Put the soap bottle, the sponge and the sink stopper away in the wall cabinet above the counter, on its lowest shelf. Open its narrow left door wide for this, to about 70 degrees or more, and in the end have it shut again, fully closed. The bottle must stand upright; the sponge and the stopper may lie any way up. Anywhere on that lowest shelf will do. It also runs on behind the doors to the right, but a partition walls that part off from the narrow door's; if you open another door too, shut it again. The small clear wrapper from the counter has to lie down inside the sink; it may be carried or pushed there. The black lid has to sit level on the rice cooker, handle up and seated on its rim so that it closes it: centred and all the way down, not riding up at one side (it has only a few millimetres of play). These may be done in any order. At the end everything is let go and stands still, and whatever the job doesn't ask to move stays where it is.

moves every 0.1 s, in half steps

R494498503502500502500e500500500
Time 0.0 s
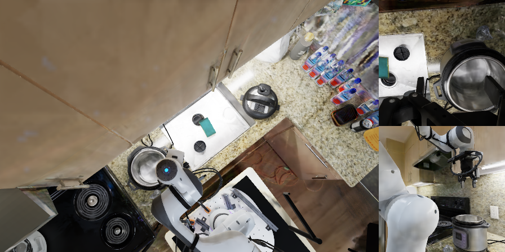C577 R487776257507600500416505446075e563717168

R479490508509498505500e502502496
R452476520520496514500e503504492
R423456527531492521500e504506485
R397434530540490530500e508508479
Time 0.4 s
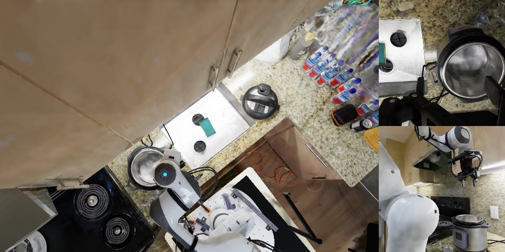C577 R480773261500600509417505444075e563717168

R376410524549488537500e511510475
R359384516553486542500e513514470
R349360501556484548500e514514466
R345340486559482554500e514516464
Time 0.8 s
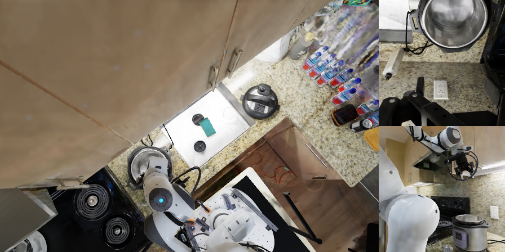C577 R461760265480592533421504439075e564719165

R349326465557480556500e516518464
R357318444555478558500e516518466
R370314424551478559500e514518466
R387318408549476557500e514518468
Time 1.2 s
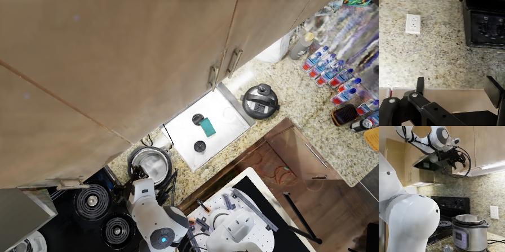C577 R436729257447564556429502430075e567721159

R406330400542476552500e513516470
R426348398538478546500e511516475
R445370406529482541500e510514479
R461398422522484532500e506510483
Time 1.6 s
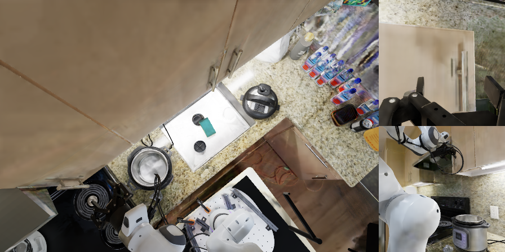C577 R425709243430540559436501423075e568723156

R476430446515490522500e503506490
R486460469508494513500e501504494
R492480487503496508500
R493490495
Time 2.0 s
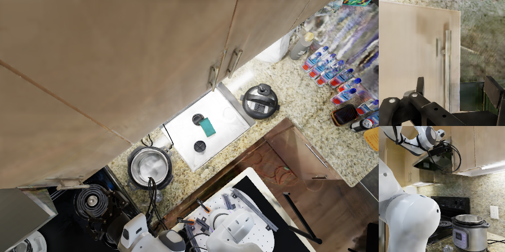C577 R422701237425530558439501421075e569724154

R496494496
R496494496
R496496496
R496496496
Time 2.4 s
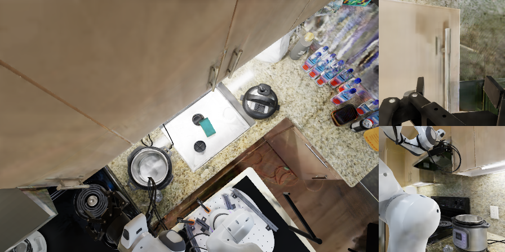C577 R422700237424529558439501420075e569724154

R496498496
R496500498
hold
hold
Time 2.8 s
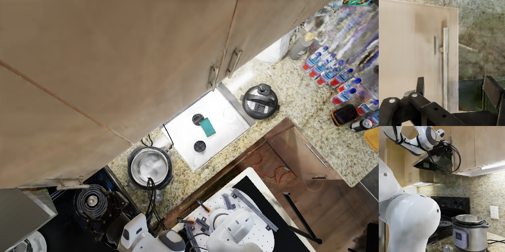C577 R422700236424529558440500420075e569724155

hold
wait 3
R487502510500500500466
R472508519500500500466
R459512529500500500469
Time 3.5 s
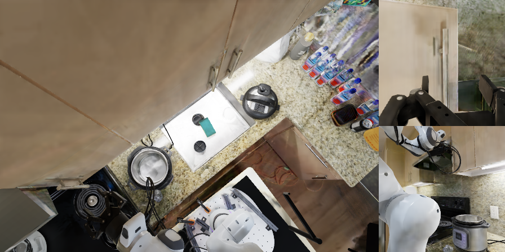C577 R421701237423529557440500420064e569724155

R450512538500502500477
R452508540502502500485
R458504539502502500493
R462502535
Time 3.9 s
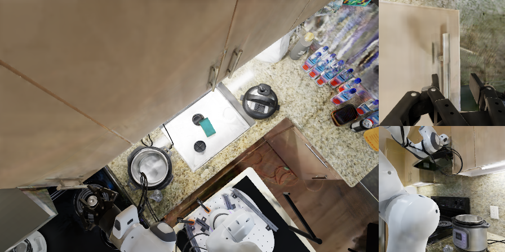C577 R414704241423529556441499419041e563721159

R465500532
R469498530
R473498527
R482494520
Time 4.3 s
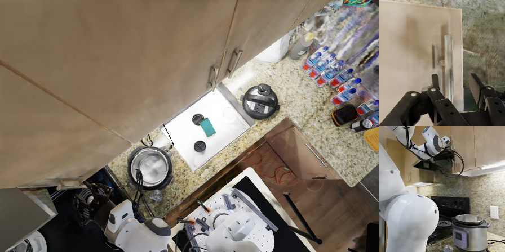C577 R409706245423530556441498419041e559719162

R488492516
R493490513504504498500
R497490510506504497500
R499492510506504497460
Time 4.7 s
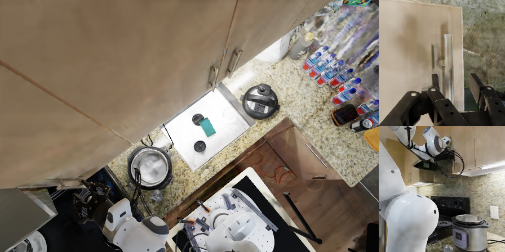C577 R408705245422530556441498419040e557718162

R499494510504504498460
R499494510504504498462
R501494510504504498470
R499494508504504498478
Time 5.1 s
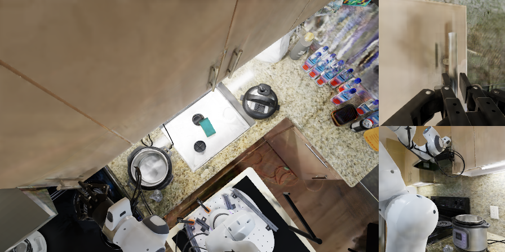C577 R409705246423529557440499420014e557718162

R496496500502502500486
R498496500502502500487
R498496500502502500487
R498496500500502500487
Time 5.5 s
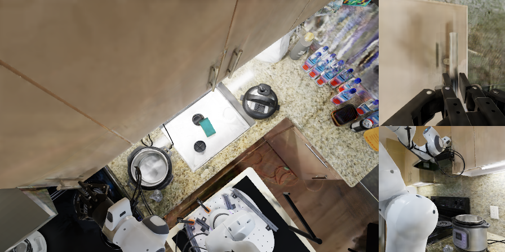C577 R409705247423529557440500420013e557718162

hold
hold
hold
hold
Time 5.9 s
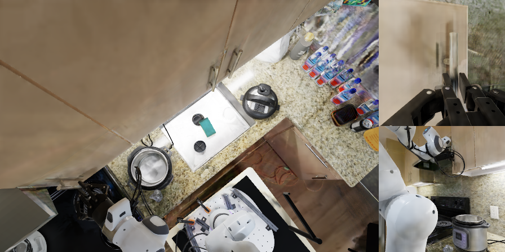C577 R409705247424529558440500420013e556718161

R509496489500498500490
R520496482500496500490
R542498465500492500490
R566498448500488500490
R591498437500484500490
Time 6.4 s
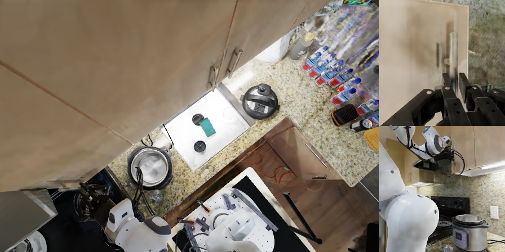C577 R411705245422529556442501419013e560719162

R609498433500482500490
R608498439498484500490
R615498447498484502490
R620498454498484502490
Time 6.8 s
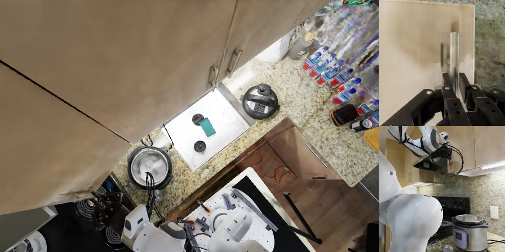C577 R422705238419530550448501415013e574723162

R610498463498486502490
R616498473498484502490
R621498480498484504490
R611498487498484504490
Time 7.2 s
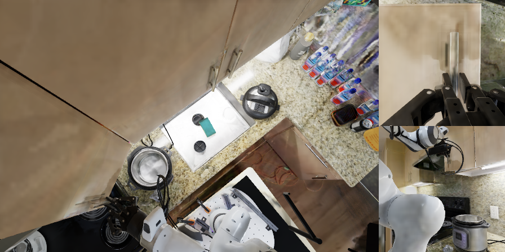C577 R434705234416531545453502412013e587729162

R614498497498484504490
R619498504498484504490
R608500508499484506490
R611500519499484506490
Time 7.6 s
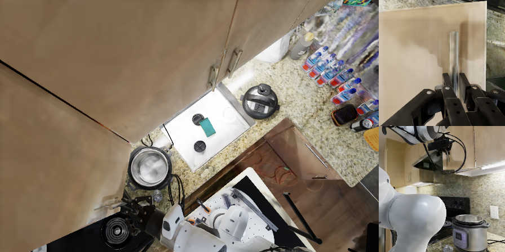C577 R447705233414531540458501409013e599736165

R614500527499484506490
R602500530499484506490
R601500541499484506490
R600500549499484506490
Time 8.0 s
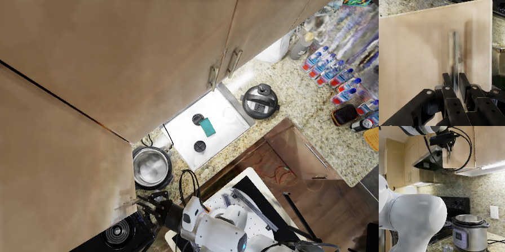C577 R460705236411531534464501407013e608744168

R588500548499484506490
R581500553499486506490
R569500554501486506490
R558502552500488504490
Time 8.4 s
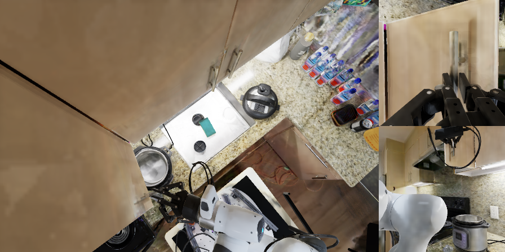C577 R470704241410531530469501405013e614751171

R548502547500488504490
R535502538498490502490
R526502533498490502490
R520502530498492502490
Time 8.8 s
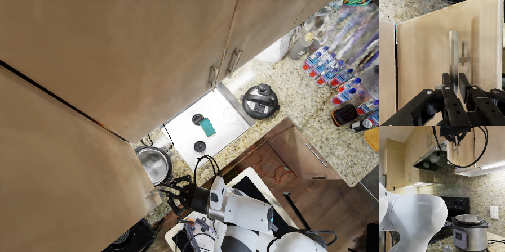C577 R477704245408530527472501404013e616754174

R515502528500492502490
R513502527500492502490
R513502527500492502490
R511502525498492500490
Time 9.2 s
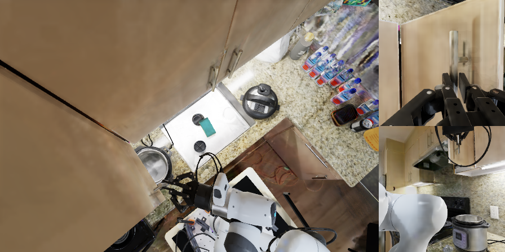C577 R479704248408529525474501404013e617755175

R511502523498492500490
R509502523498492500490
R504502520500492502490
R502502516500494502490
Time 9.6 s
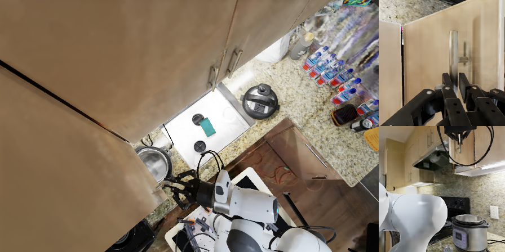C577 R481704249408530524475500403013e618755176

R500502514500494502490
R499502512
R499502512
R499502512
R497502512
R497502510
